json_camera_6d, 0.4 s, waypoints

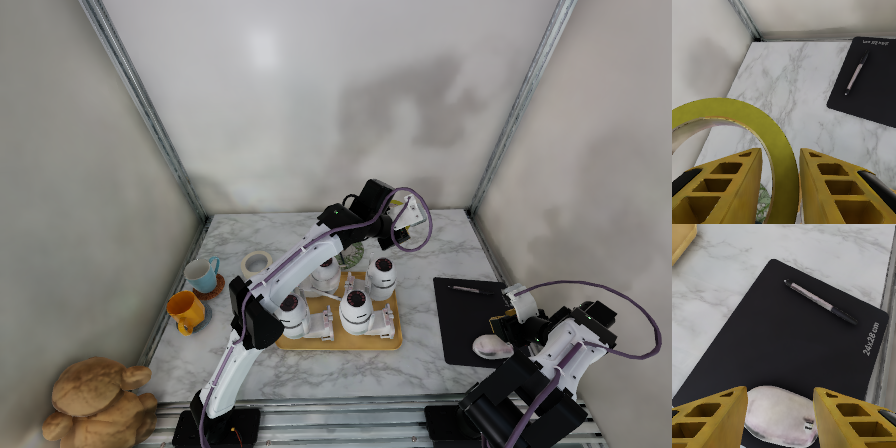R 432 245 719, -16 5 98, 93 -33 17, 41. L 178 13 737, 68 8 73, 32 86 -39, 22. Camera 841, -2 -69 -72
{"right": {"position": [0.432, 0.245, 0.719], "rotation": [-0.338, -0.941, -0.006, 0.926, -0.334, 0.173], "gripper": 0.041}, "left": {"position": [0.178, 0.013, 0.737], "rotation": [0.658, -0.500, -0.563, 0.321, 0.863, -0.391], "gripper": 0.022}}

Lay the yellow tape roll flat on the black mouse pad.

{"right": {"position": [0.416, 0.238, 0.713], "rotation": [-0.401, -0.914, -0.067, 0.866, -0.402, 0.298], "gripper": 0.040}, "left": {"position": [0.217, 0.054, 0.717], "rotation": [0.641, -0.429, -0.636, 0.147, 0.882, -0.447], "gripper": 0.000}}
